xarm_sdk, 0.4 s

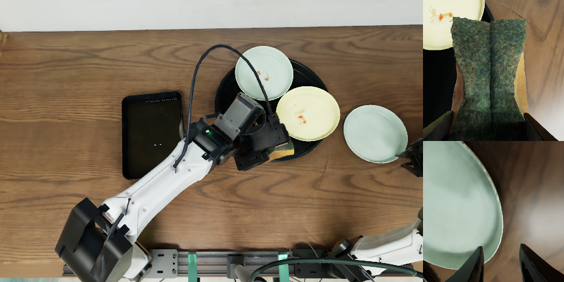R 265 -463 62, 22 20 -95, -86 -43 -29, 29. L 266 -64 164, 15 -58 -80, -96 -26 1, 48. Camera 37 44 866, 34 2 -94, 0 -100 -2
right.set_servo_cartesian([265.2, -462.7, 61.8, -163.1, 4.4, -62.2])
right.set_gripper_position(252)
left.set_servo_cartesian([266.3, -63.7, 163.7, 179.5, -36.9, -74.4])
left.set_gripper_position(427)

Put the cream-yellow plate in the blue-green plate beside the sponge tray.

right.set_servo_cartesian([296.9, -439.4, 102.8, -164.0, -0.1, -49.7])
right.set_gripper_position(261)
left.set_gripper_position(40)
